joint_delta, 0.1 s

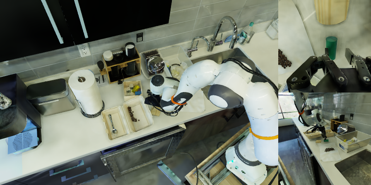R joints 29 36 -15 -119 -24 160 90, 597 114 44, 20 -23 -95, 79 62 1, 45. Camera 74 634 1188, 46 -32 -83, -58 -82 0

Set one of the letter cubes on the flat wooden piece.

R481452530491490461387501
